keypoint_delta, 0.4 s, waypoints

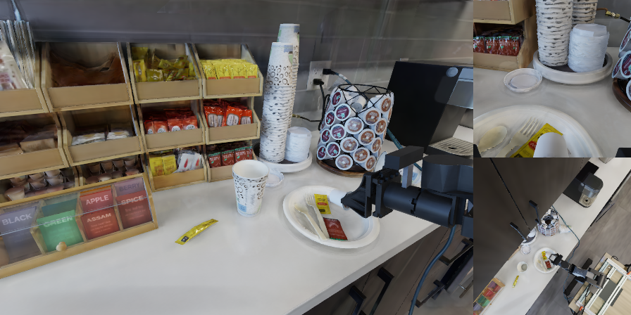R 291 352 452, -49 26 83, 86 1 51, 40. Camera 405, 1 47 88, 100 -2 0

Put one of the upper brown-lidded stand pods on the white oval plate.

R502503501515498510484497492
